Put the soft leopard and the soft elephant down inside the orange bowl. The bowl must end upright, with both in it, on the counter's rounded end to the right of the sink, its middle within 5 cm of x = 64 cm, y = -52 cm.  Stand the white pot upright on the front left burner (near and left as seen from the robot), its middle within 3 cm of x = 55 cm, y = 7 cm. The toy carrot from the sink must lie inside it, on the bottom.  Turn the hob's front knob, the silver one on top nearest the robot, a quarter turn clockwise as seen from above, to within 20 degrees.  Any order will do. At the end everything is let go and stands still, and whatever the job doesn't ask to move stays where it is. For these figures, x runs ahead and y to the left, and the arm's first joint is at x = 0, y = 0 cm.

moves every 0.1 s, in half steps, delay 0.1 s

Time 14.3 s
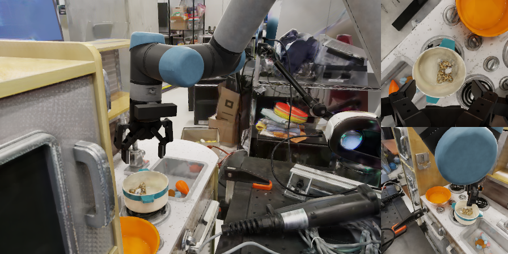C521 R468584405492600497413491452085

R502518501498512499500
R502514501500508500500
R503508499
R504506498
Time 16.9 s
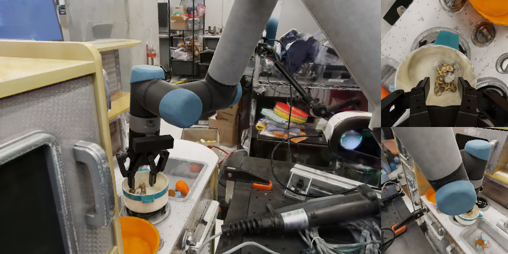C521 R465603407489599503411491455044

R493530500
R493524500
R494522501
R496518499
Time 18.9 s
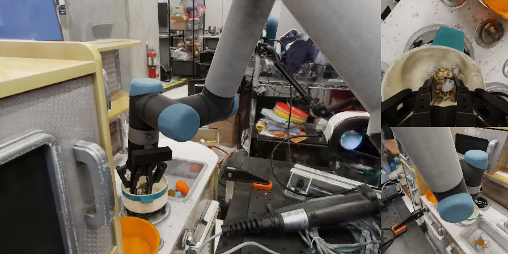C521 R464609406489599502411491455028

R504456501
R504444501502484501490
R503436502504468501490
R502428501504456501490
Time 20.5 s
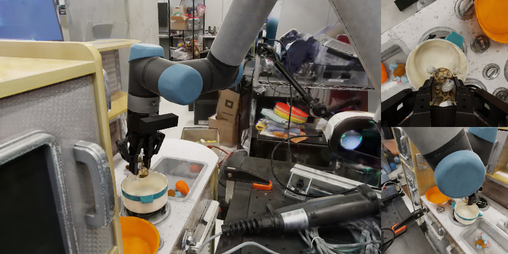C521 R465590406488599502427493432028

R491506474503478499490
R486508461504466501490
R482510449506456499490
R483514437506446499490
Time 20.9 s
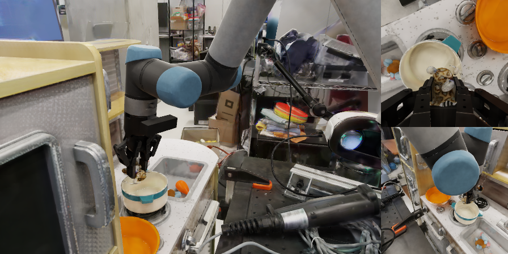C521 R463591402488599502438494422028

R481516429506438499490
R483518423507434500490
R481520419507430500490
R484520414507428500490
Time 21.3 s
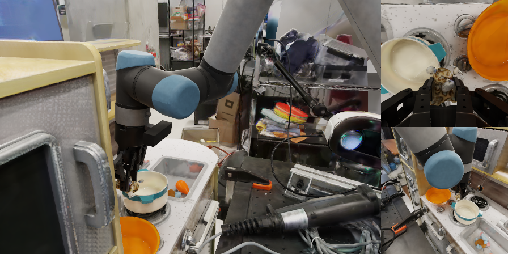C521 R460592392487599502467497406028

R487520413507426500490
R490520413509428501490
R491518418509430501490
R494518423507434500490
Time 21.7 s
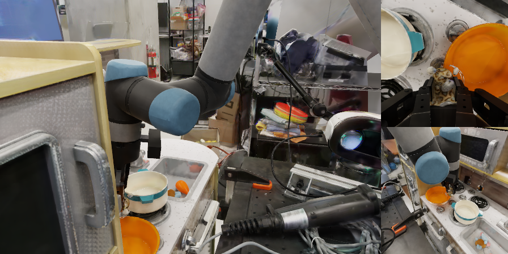C521 R457595375485599501518504402028

R497516430506440499490
R500516437504448501490
R500514447504458501490
R502512458504468501490
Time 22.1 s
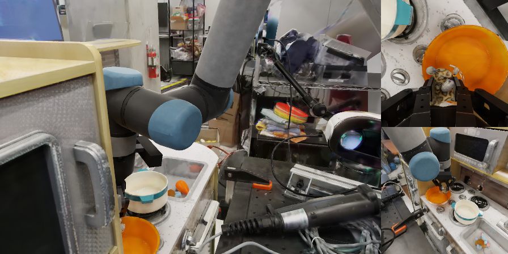C521 R456597364484599500552508415028

R502510472503480499490
R503508485501490498490
R503506492
R502506494
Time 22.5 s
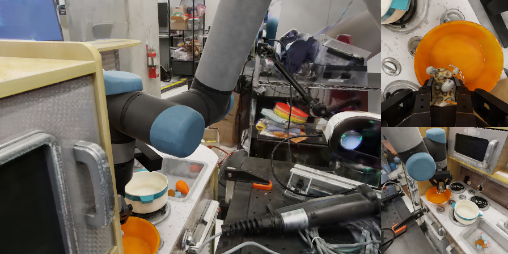C521 R456598360484599499561510421028

R501506496
R501506496
hold
hold
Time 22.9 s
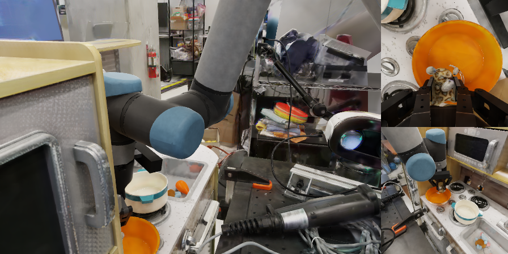C521 R457598360484599499561509422028

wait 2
R497508505
R493518510
R493528510
R498530506
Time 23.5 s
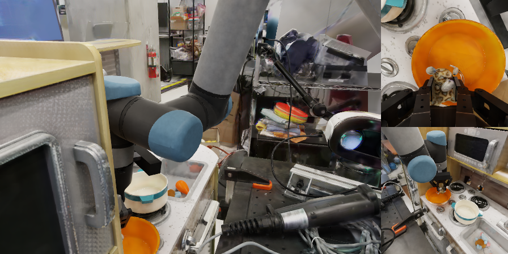C521 R456600360485599499562509422028

R499532504
R499532504
R499522504
R501516503
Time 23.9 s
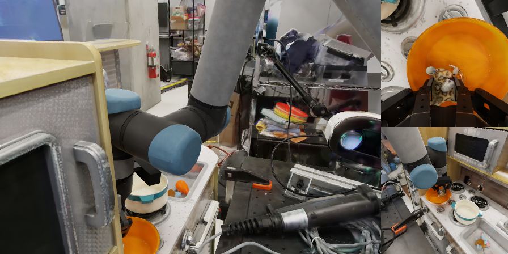C521 R456606360485599499562509422028

R499514504
R499516504
R499512504
R501506503
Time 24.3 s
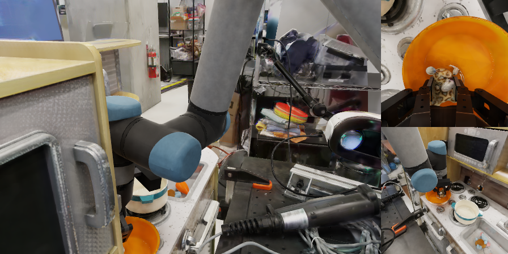C521 R456609360485599499562509422028

R501502503
R499500504500502500514
R501500503500502500514
R501500503500500500514
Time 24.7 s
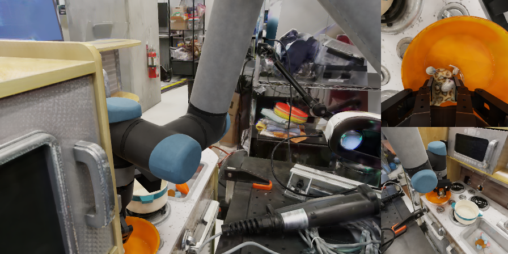C521 R456609360485599499562509422030

R501500503500500500509
hold
hold
hold
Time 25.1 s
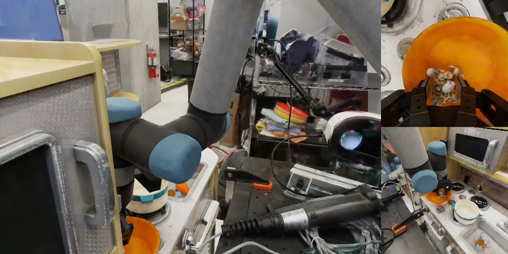C521 R456609361485599499561509422041

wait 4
R500486500
R500472500
R500458500
R500456500
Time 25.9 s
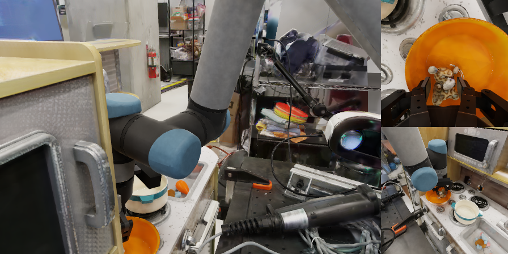C521 R456608361485599499561509422041

R517450500502484504484
R532446500505468506484
R529460500505472503485
R510480500502488501500
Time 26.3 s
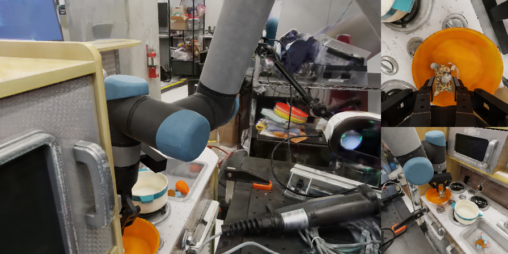C521 R459598361483599499570511429026

R501496498
R498496499
hold
hold
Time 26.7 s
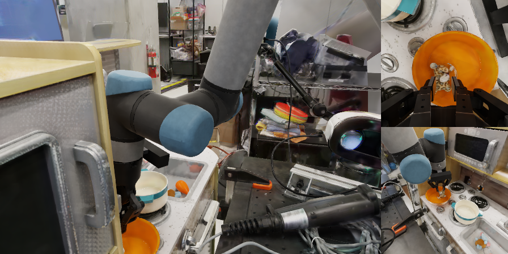C521 R460597361483599499572511431026

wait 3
R503500499
R507500500502494501500
R515502503503486502500
R522504503503476502500
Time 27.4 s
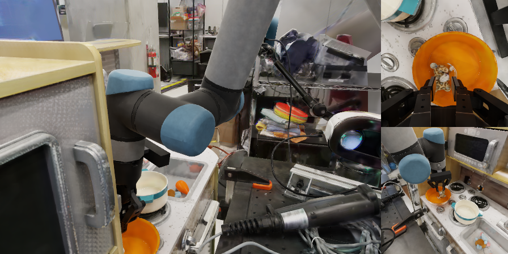C521 R460597361483598499573512433026

R528504505503470502500
R534504504504464505500
R540504506505462506500
R543504505507458507500
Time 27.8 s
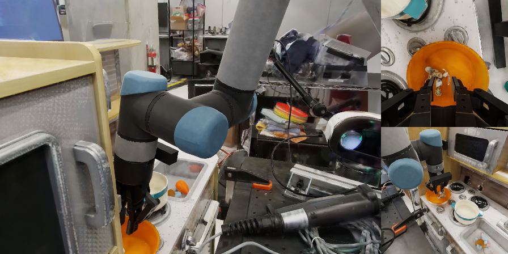C521 R465598362481598498583515446026

R544502503508456506500
R542502502508454506500
R543500501508454506500
R540500501510456507500
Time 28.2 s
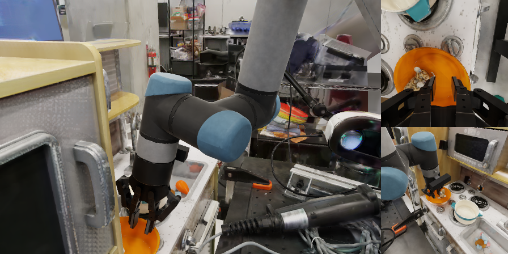C521 R474598362478597497595521475026

R538498497510458507500
R534498497510462507500
R531498497508466506500
R526498498507474505500
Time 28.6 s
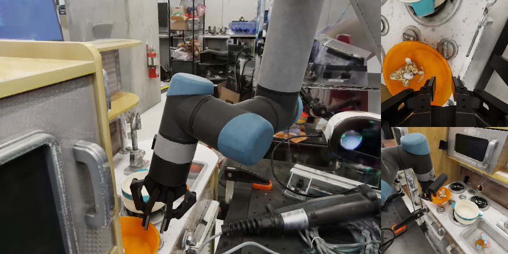C521 R480598362474597496597526502026

R518498498505480503500
R511498498503488502500
R504500501
hold
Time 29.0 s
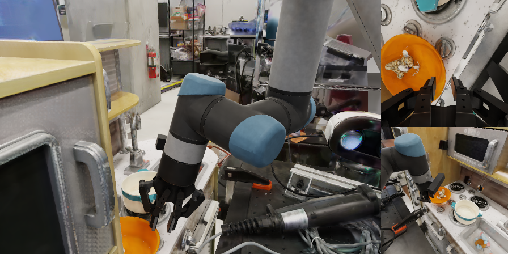C521 R483598361473596496595528514026

hold
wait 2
R497512501
R493524500
R491532499
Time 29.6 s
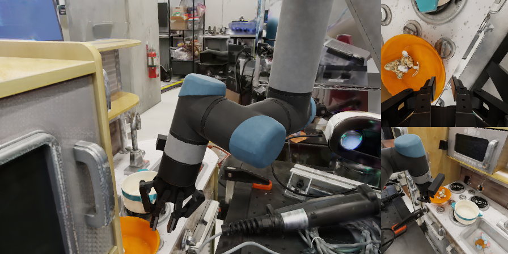C521 R483598361473596496595528514026

R489534498
R491534496
R489534498
R492528497
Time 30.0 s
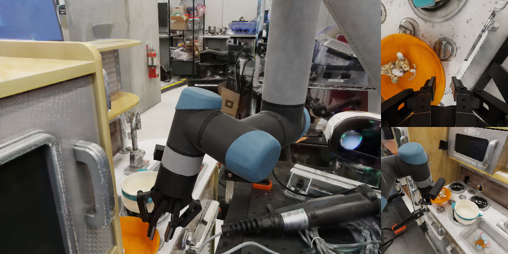C521 R482604361472596496595528514026

R492524497
R495518497
R496514499
R498510499
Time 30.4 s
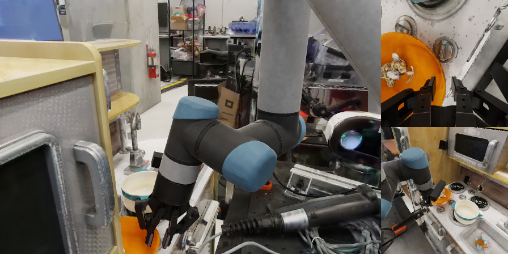C521 R481608361472596496595528514026

R498506499
R498504499498500499474
R498502499498500499474
R498502499500500500475
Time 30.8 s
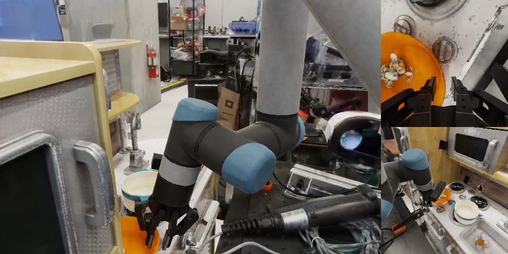C521 R480609361473596496595528514018

R498500499502500501490
R501502498500500500495
R502504497499500497495
R502504497499500497495
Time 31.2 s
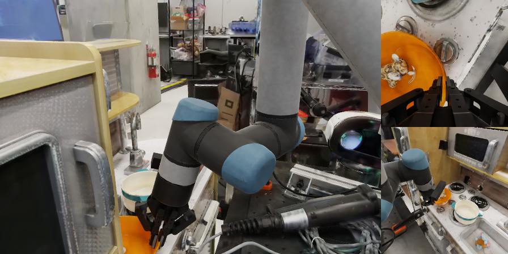C521 R480609361472596496595528514005

hold
hold
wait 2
R503488499
R503474502
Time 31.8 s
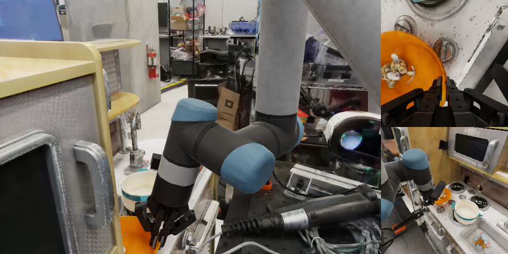C521 R480609361473596496595528514005

R504432501499508504495
R506402499499516509496
R507376497499522512496
R507378500498522511496
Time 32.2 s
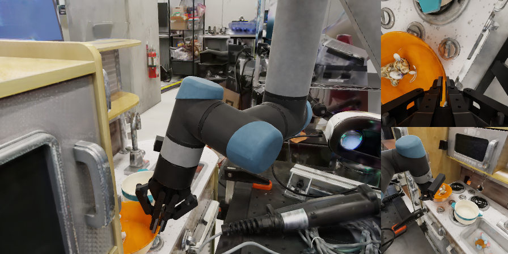C521 R481596361469595498595531508004

R504422501498514506496
R502466501501506503496
hold
hold
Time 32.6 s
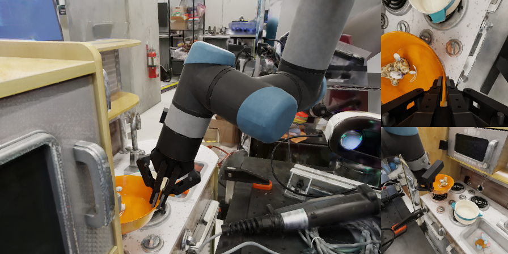C521 R481583361466594500594534501004

hold
hold
R499500504498502499496
R498502520498510499496
R495504545498524496496
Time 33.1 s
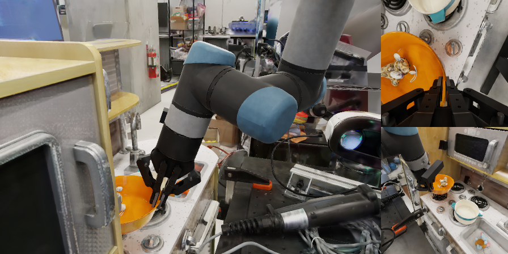C521 R481583362466594500594534500004

R493508573498536496496
R492510596499548494496
R493512612499556494496
R498510627497564493496
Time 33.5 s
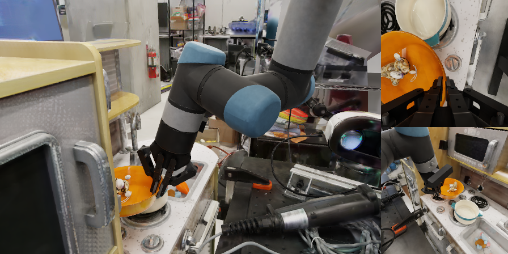C521 R480585375470595506592531477004

R501510639497570493496
R507510648499574494496
R512510649502578497496
R519510649503578499496
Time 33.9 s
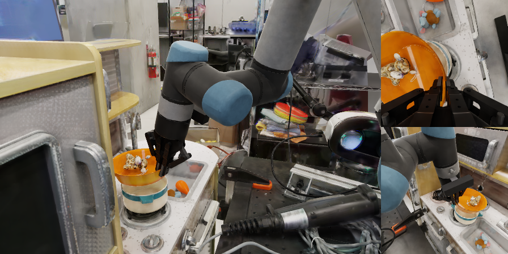C521 R480586399478596517574527439004

R523508647503576499496
R529506641504572501496
R530504632506570502496
R533504618506564502496
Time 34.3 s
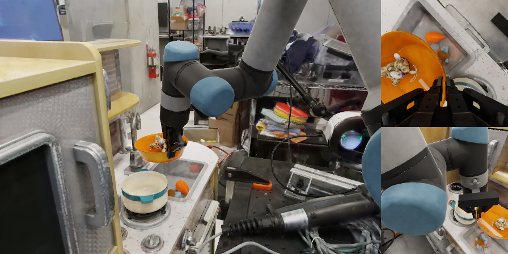C521 R484587422488596526543529414004

R531502604506556502496
R530502584506544502496
R522502564506534502496
R516502540502520501496
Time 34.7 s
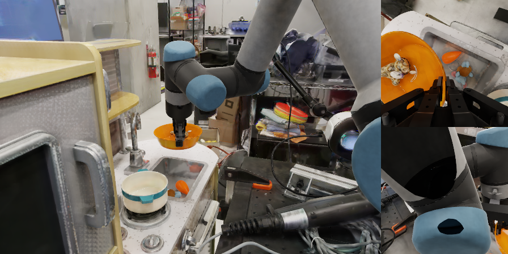C521 R489587442497594533509533406004

R508502520500510500496
R504502508
hold
hold
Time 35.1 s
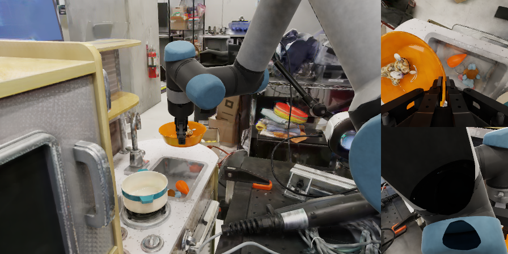C521 R491587446500594534501534406004

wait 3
R496508517500504500496
R484528559500516500496
R470554608500530500496
R463574642500542500496
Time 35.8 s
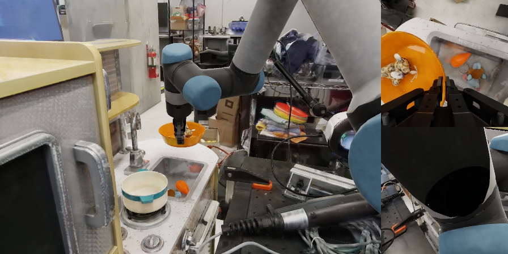C521 R490589450501594534498534406004

R465582646500544500496
R473576624500540500496
R484556579500528500496
R495528535500514500496
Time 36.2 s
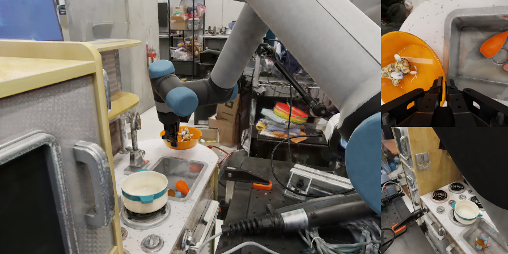C521 R483604477510594532472534410004

R502508508
hold
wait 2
R500512500
R500524500
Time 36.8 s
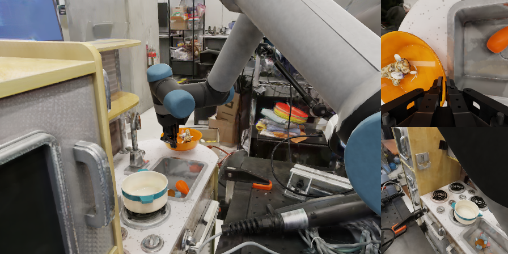C521 R483606480511594532468534411004

R500526500
R500522500
R500518500
R499516502
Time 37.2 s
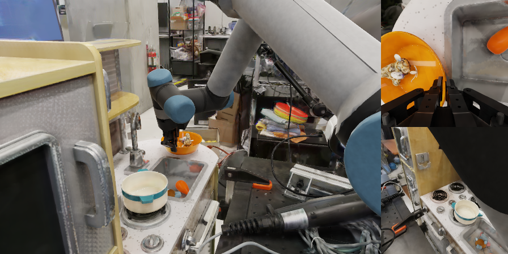C521 R483610479512594532468534411004

R499512502
R499506502
hold
R499500502500500500522
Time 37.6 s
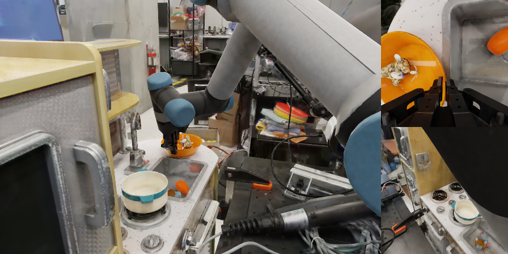C521 R483612479512594532468534411004

R499500502500500500522
R500500500500500500522
R500502500500500500511
hold
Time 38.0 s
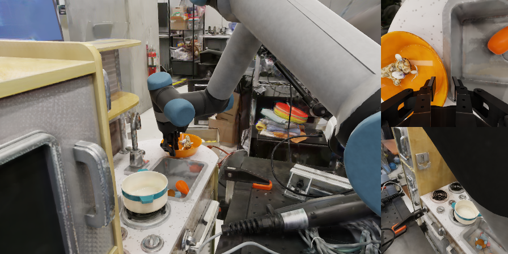C521 R483612480511594532468534411026

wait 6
R499486494
R497474491
R495460487
R493456485
R492448473488506506538
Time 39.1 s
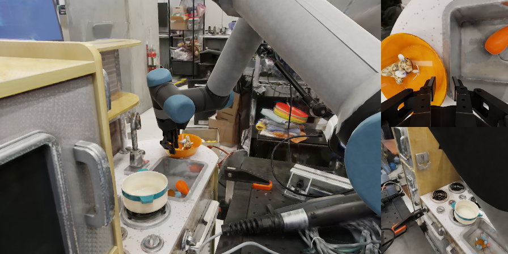C521 R483609478512594531468533411026

R493442461475512512538
R494458469478510511537
R496478488491504506525
R497492501502500501513
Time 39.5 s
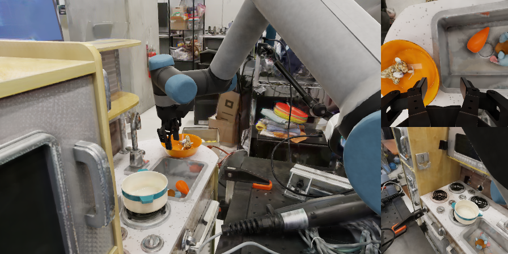C521 R482601473508598520462521410057

R497494501
R498494499
R497494501
R497494501
R497496501
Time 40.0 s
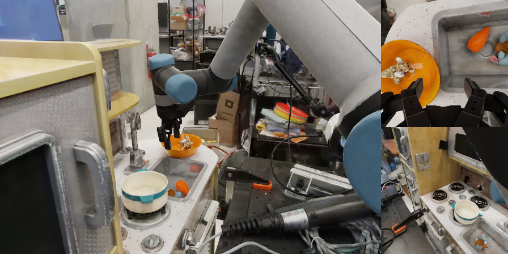C521 R482601473508598520462522410064

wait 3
R497520459491504506500
R494562367469514517500
R493590284449524525500
R495574295451524522500
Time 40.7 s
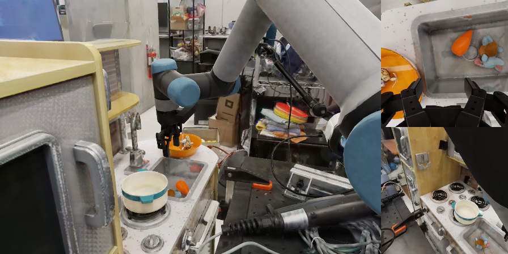C521 R481607459503600509456509411064

R499536388473514511500
R500510468493504503500
hold
hold
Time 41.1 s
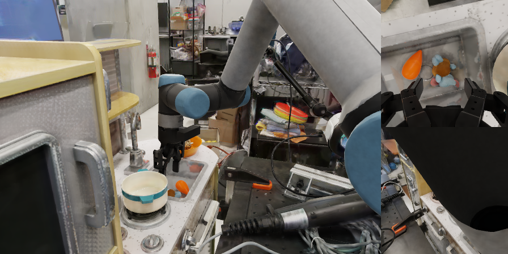C521 R481614439495600493449491414064

hold
hold
R501512498500500500505
R499524497500498500505
R501534496
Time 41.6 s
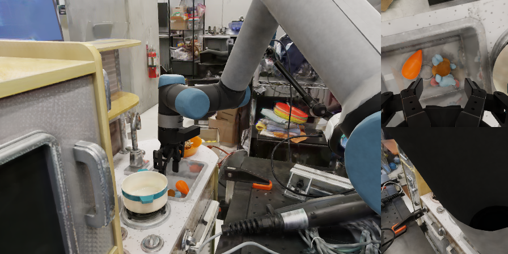C521 R481615439495600493449491414066

R501538496
R499538497
R499536497
R498534496498498499500
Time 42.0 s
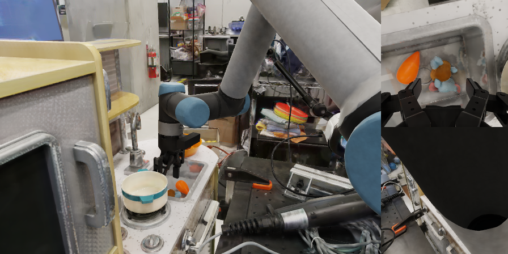C521 R481620438495600493450491414069

R497536498
R497538498
R498538499
R499538497500498500500
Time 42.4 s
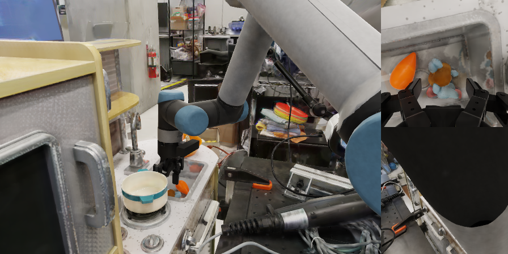C521 R480626438496600492450491414069

R498534499
R499530497
R498526499
R498522499
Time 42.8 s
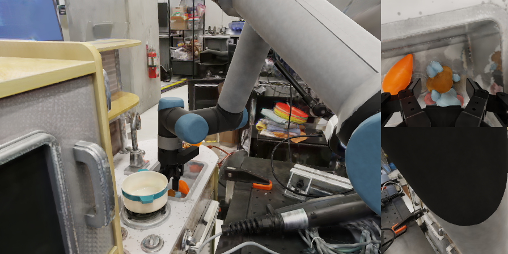C521 R480631438496600492451491413069

R498518499
R500512500
R500510500
R500506500500500500460
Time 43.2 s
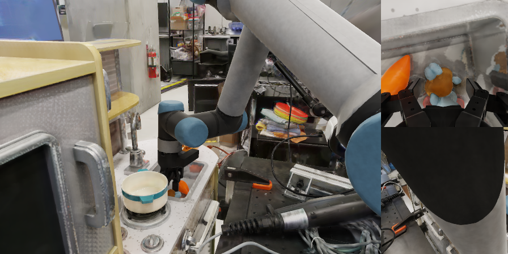C521 R480633437496600492451491413069

R500506500500500500460
R500506500500500500460
R500506500500500500460
R500504500500500500460
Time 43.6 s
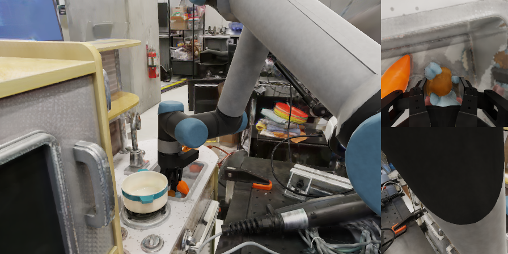C521 R480634438496600492451491413043

R504498498500500500460
R504504498500500500468
R503502499500500500470
R503500499498500499470
